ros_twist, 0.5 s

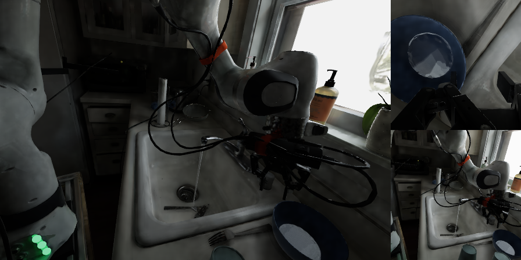R 521 -291 124, 3 -16 -99, -25 95 -16, 55. Camera 122 -419 441, 56 71 -42, 81 -58 11

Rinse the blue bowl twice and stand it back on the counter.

twist: {linear: {x: 0.002, y: -0.007, z: -0.014}, angular: {x: -0.01, y: 0.01, z: 0.00}}
gripper: {position: 0.056}
